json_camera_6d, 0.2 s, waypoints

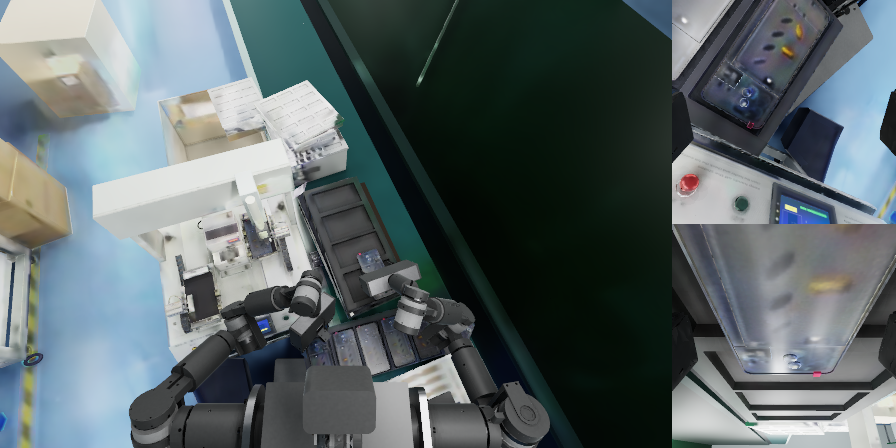R 131 148 1074, -19 -4 98, -94 30 -17, 86. L -67 370 1046, -2 76 65, -59 52 -62, 86. Camera 1284, 1 -46 -89
{"right": {"position": [0.131, 0.148, 1.074], "rotation": [0.288, 0.952, 0.098, -0.939, 0.301, -0.167], "gripper": 0.086}, "left": {"position": [-0.067, 0.370, 1.046], "rotation": [0.806, 0.395, -0.441, -0.592, 0.517, -0.618], "gripper": 0.086}}

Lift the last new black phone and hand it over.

{"right": {"position": [0.162, 0.133, 1.052], "rotation": [0.285, 0.945, 0.158, -0.925, 0.315, -0.213], "gripper": 0.086}, "left": {"position": [-0.067, 0.370, 1.046], "rotation": [0.806, 0.395, -0.441, -0.592, 0.518, -0.618], "gripper": 0.086}}
